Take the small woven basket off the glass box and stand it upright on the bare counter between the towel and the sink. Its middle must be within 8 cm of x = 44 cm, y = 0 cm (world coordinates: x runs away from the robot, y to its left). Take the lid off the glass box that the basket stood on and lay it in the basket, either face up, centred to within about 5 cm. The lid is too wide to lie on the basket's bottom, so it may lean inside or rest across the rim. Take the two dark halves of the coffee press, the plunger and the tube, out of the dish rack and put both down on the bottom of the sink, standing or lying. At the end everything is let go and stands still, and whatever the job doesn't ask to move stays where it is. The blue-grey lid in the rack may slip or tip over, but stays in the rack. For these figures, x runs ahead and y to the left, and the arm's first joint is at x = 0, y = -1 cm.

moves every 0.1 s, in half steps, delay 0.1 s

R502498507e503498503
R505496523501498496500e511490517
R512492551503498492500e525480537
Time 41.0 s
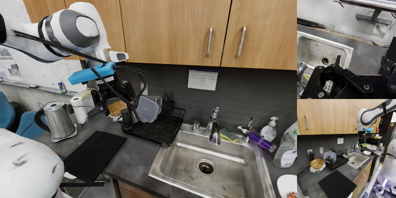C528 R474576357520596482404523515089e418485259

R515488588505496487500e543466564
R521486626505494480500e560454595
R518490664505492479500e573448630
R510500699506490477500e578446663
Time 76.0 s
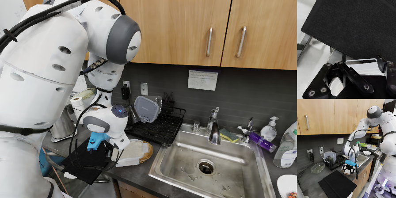C528 R436662389463591517494479598068e473504339

R512512526
R512510526
R512510526
R507510522
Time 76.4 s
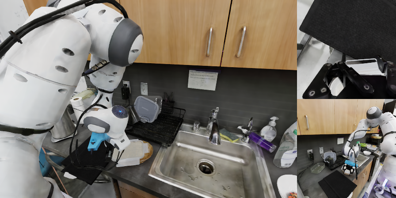C528 R437662391464591518494478597068e475506340

R504508514
R502506507
hold
hold
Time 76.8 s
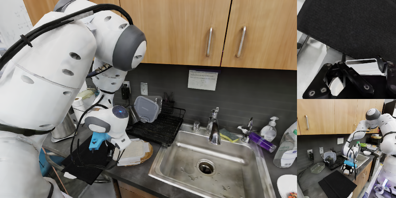C528 R438664392464591519495478597068e476508341

hold
R500496500
hold
hold
hold
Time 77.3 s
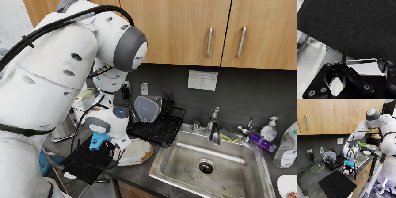C528 R438664393464591519495477597068e477508341

hold
hold
R499496497
R499496497
R499496497
R499496497
R499496497
R499496497
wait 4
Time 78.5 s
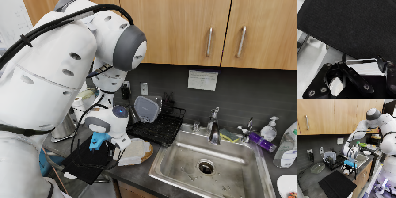C528 R438663392464591519494477597068e476507340

hold
hold
hold
hold
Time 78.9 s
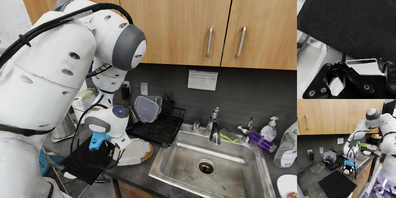C528 R438663392464591519495477597068e476507340

hold
hold
R500502500500500500520
R502502501500500500520
R502502501500500500520
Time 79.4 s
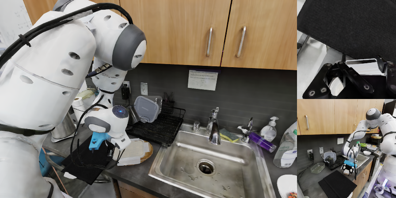C528 R438663392464591519495477597075e476507340

R502502501500500500514
R511460493500500500505
R522420486
R529382485
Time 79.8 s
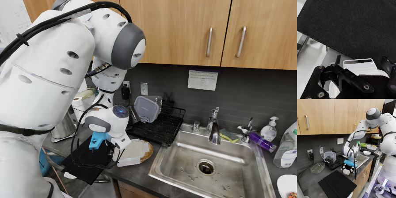C528 R438659393462590520496477597088e469500336

R531356484
R524386481498500493500
R516426478498500493500
R511466476498500495500
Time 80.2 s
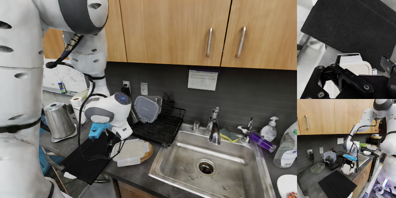C528 R441643393463591520495476597088e456488328

R507494481
R507506487
R506508494
R505506498
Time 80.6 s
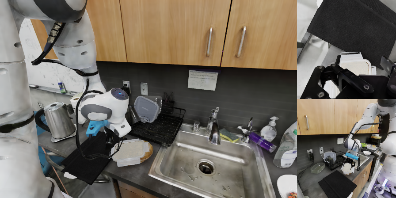C528 R442642390464591519495478597088e451485325

R501506503
R497504503
R497504503
R496504505
R498502506
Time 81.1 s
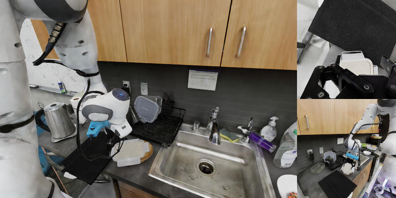C528 R441643390464591519495478597088e451485325

R500502506
R500500506
R502500505
hold
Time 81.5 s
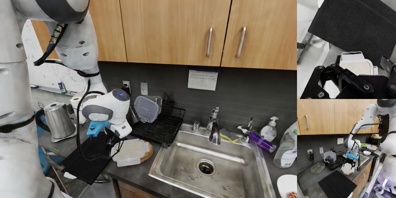C528 R441643390463591519496478597088e452485325

hold
hold
hold
hold
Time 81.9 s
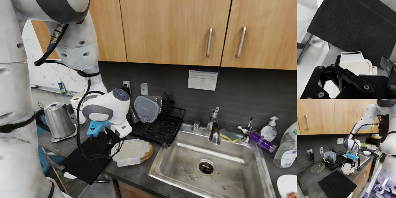C528 R441643391463591519495478597088e452485326

R504500501501498498500e499500502
R507500509502494494500e499500504
R512498519503486491500e496502505
R520496533505478485500e492502510
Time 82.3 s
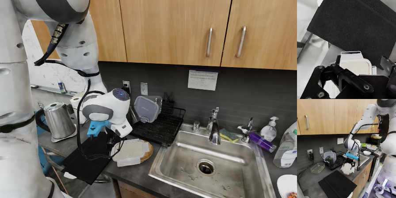C528 R442643392464591519492477597088e451485326

R524492545509470482500e489504513
R528488559511464476500e486504516
R530484570512458472500e483504517
R531478579513454469500e481504519
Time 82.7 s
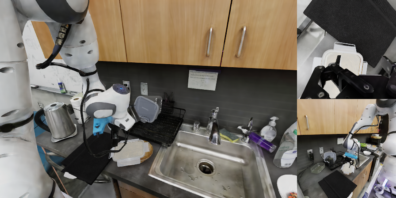C528 R447641401473595518466473590088e450486328

R533474588514452467500e478504520
R530468595515450465500e476504519
R526462600517448464500e474504519
R520456605518446462500e472504518
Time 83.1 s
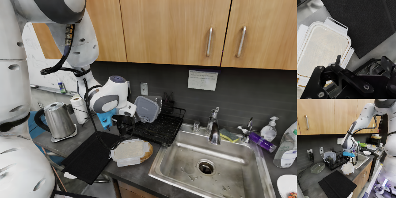C528 R452637413484597519440475576088e447486330

R514452605518446462500e472504518
R508448603518448462500e471504515
R502448596517450464500e472504513
R498448590516454466500e474502512
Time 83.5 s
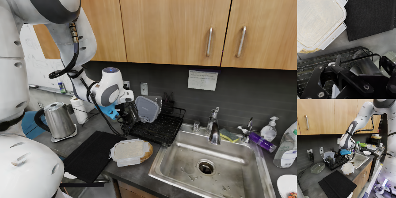C528 R454628429499596527413486548088e443487333

R494450583515458469500e475502510
R494454572514464473500e478502509
R491458561512472477500e481502506
R492466548509478482500e485502505
